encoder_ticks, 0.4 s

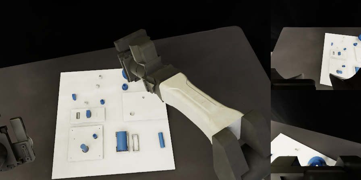R joints 17 123 95 -10 0 0, 551 -86 86, 76 23 -61, 28 -96 0, 29. L joints 0 73 71 -42 0 1, 336 252 210, 71 1 -70, -1 -100 -2, 74. Camera 146 -1 754, 44 -11 -89, -25 -97 -1
2238,3444,3127,1940,2049,2048,29,2051,2884,2860,1567,2046,2059,74

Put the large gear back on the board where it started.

2209,3426,3052,2016,2049,2050,0,2051,2884,2860,1567,2046,2059,74
